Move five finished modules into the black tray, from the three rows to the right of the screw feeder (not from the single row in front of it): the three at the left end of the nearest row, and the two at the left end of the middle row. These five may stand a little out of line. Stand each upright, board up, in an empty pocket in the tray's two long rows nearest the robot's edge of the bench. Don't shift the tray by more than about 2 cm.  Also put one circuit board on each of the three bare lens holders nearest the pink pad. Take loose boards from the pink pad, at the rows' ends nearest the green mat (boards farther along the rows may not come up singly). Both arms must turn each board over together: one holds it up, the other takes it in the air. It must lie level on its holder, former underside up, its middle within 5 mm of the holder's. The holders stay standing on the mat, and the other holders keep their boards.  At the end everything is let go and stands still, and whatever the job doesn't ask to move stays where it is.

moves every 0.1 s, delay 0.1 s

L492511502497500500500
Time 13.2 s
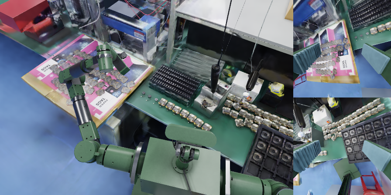C553 R660689355512585551567531432086e715677304 L466687450513583555563536431086e399685424

L485523505495499501500
L475537509491498502500e466514484
L469546511489498503500e459516479
L464549511488497502500
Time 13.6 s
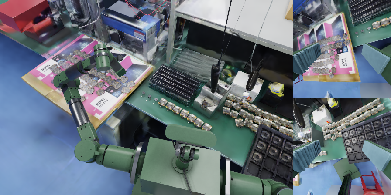C553 R660689355512585551567531432086e715677304 L459698453511588547564530429086e391690421

L465551511487497502500
L464552511487497502500
L465551511487498502500e473518479
L465551511487498503500e476514480
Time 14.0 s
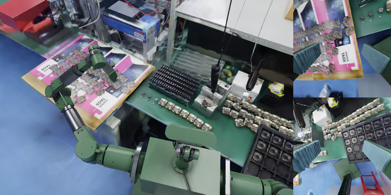C553 R660689355512585551567531432086e715677304 L444719457507595530565519426086e379701414

L464550511488497503500
L465551510488497502500
L464552510487498502500
L468546509489498502500
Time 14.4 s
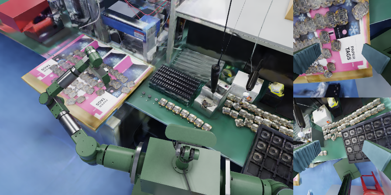C553 R660689355512585551567531432086e715677304 L430740462503599512567507426086e372708408

L473541508490498502500
L483529505494499501500
L492519502497499501500
L497513501
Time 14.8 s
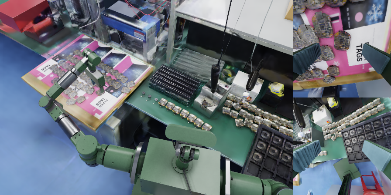C553 R660689355512585551567531432086e715677304 L420754465501600500568499427086e370712405

L498512501
L499508500
L499503500
hold
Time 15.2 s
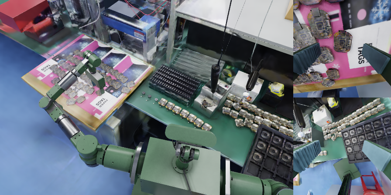C553 R660689355512585551567531432086e715676305 L420758465501600500568499427086e370714405

hold
R487499507500504500500 L500507500500502500482
R474498513501508500500 L501514499500504500482
R457497522501512500500e472453545 L501516498500504501479
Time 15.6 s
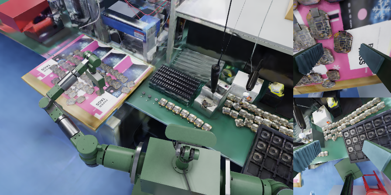C553 R657688357513585551563532429086e712672310 L420759465501600500567499426073e370714405

R446496528501517500500e458439551 L500516498501504501484
R440495530502518499500 L500515499501503500492
R439495530502517500500 L499514499
R438496530501517500500e431446539 L499507500500500500475
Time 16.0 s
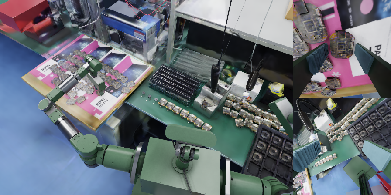C553 R634687368525584547542535416086e694650331 L420765464501600501564500423055e369716403

R438496530501518500500e426448528 L499502501499500500475
R439495530502518500500 L499501501500500501487
R439497530502518500500 L500501500500500501488
R438500530502517504500e428474515 L500500500500500500488
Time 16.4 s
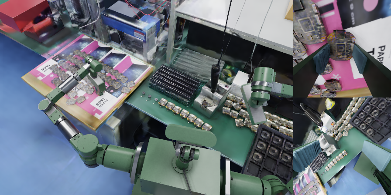C553 R609685381536584540516537409086e665632345 L420767464501600500564500423044e369717403

R438502529502515507500e434473499
R439503529503513512500 L500487500
R437506529504511515500 L501474500
R439507529506510519500e442466450 L516463501501500488490
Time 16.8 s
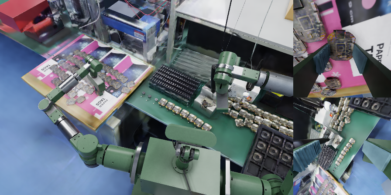C553 R582687394532588536491540409086e638620344 L420764464500600499563500422044e369716403

R438510529506508523500e447475453 L530457500501499478490
R440511530507505525500 L538462500502498472490
R440513530509502526500 L544468500502498468490
R442516530510499524500e470496483 L545471499501498467490
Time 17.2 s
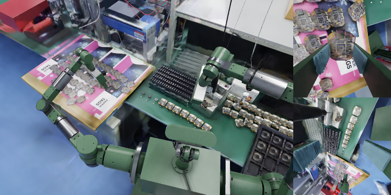C553 R555691407503591542468541415086e619611329 L434747464534594503561480423044e367715401

R443517532510497522500e472501496 L544472499501498467490
R446518533511493519500 L544472499501498467490
R448518533511490516500 L544472499501498468490
R450520534512487512495 L543472499501498468490
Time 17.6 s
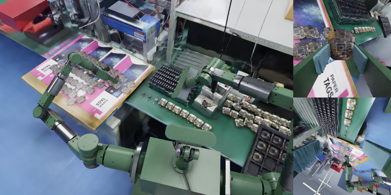C553 R530698421471579555460543419086e609612329 L453734464574567506547455424044e363721395

R450521535514486510495e476518532 L543473499501498468490
R451522535515484509495e474523535 L535479499501498474490
R452523536515483508500 L527485498500499480490
R452523536514484508500 L513493499500500490490
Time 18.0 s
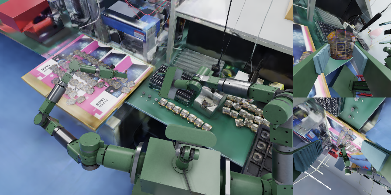C553 R509706436448560561471555421079e601621344 L469723464595530509527441424044e361730390

R451523535515484508500 L503499499
R452524535515484508494
R452524535514483508494e518582575
R462520528511487507500e527585566
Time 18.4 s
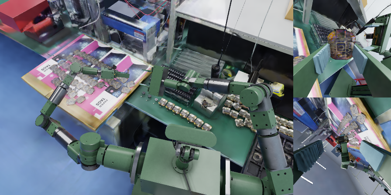C553 R488714452427539557483570431074e599642368 L471723464596525509523439424044e362733390

R474517523508491506500
R486509511503495504500
R498505504
hold
